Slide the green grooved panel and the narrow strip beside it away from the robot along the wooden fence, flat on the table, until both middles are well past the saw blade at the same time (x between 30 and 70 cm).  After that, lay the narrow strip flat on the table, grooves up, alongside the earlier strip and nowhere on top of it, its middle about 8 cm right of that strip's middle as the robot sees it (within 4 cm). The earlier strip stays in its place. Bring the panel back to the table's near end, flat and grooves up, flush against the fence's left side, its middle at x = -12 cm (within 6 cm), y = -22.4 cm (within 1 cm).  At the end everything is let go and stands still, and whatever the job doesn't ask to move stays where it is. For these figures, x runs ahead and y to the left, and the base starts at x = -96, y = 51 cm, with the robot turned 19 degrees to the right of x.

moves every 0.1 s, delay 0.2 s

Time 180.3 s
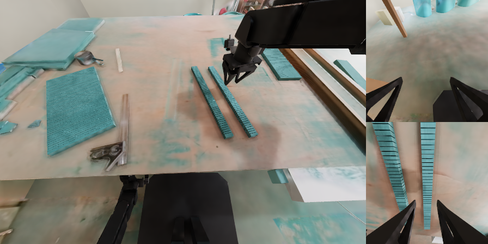C559 R545575338500600502597500525043e605502296 L429680276493553585599515498100e428596183

R541496525509512502500
R539495526509511502495
R538497525509511502495
R538497525509511502500
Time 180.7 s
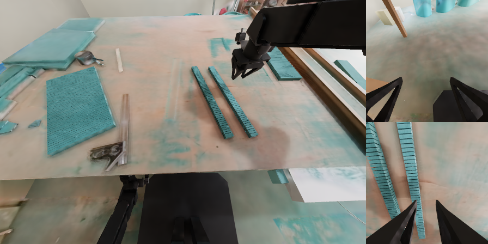C559 R556574346500599514599498515036e609503292 L429680276493553585599515498100e428596184

R529497517505508501500
R530497517506509501494
R532497522509509501494
R541498524509511502500
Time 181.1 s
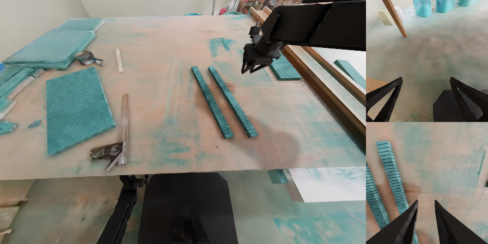C559 R565573353500597524600498507031e614504289 L429680276493553585599515498100e428596184

R534498517506509501500
R533498517506509500495
R533498521508509500495e510513492
R541499524509511500500e511515491
